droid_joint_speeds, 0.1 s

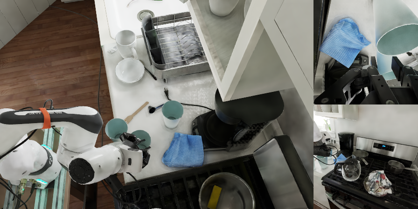R joints 22 -35 -34 -161 25 153 -63, 446 -11 170, 46 43 -78, -55 82 13, 30. Camera 473 -337 1136, 3 45 -89, 100 -6 0

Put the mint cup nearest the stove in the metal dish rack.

[0.00, 0.08, 0.00, 0.06, -0.01, -0.02, 0.02, 0.66]
